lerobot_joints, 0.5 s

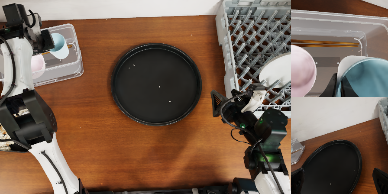R joints -7 44 19 8 -27 20, 301 -214 199, 90 33 -27, 18 -87 -45, 89. L joints 16 131 121 -52 6 -1, 545 386 136, 48 2 -88, 23 -97 11, 6. Camera 28 47 893, 37 -2 -93, -5 -100 0
{"right_j1.pos": -7.4, "right_j2.pos": 44.2, "right_j3.pos": 18.6, "right_j4.pos": 7.9, "right_j5.pos": -26.5, "right_j6.pos": 19.9, "right_grip.pos": 95, "left_j1.pos": 16.0, "left_j2.pos": 131.4, "left_j3.pos": 121.5, "left_j4.pos": -51.7, "left_j5.pos": 5.9, "left_j6.pos": -0.8, "left_grip.pos": 7}

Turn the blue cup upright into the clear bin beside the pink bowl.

{"right_j1.pos": -8.0, "right_j2.pos": 43.8, "right_j3.pos": 18.2, "right_j4.pos": 8.0, "right_j5.pos": -27.9, "right_j6.pos": 17.2, "right_grip.pos": 95, "left_j1.pos": 16.7, "left_j2.pos": 135.7, "left_j3.pos": 121.2, "left_j4.pos": -51.6, "left_j5.pos": 5.7, "left_j6.pos": -2.2, "left_grip.pos": 0}
